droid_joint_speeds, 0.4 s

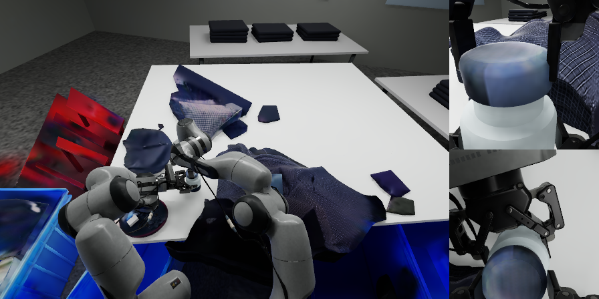R joints 11 56 43 -59 -36 103 -52, 631 228 172, -1 0 -100, 98 17 -1, 67. L joints 47 43 -26 -111 -71 119 146, 632 218 101, 42 -87 -27, -90 -43 0, 83. Camera -61 8 1096, 69 5 -72, 9 -100 2

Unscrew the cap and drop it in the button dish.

[0.00, 0.00, 0.00, -0.01, 0.00, 0.00, 0.00, 0.70, 0.00, 0.00, 0.00, 0.00, 0.00, 0.01, 0.01, 0.51]
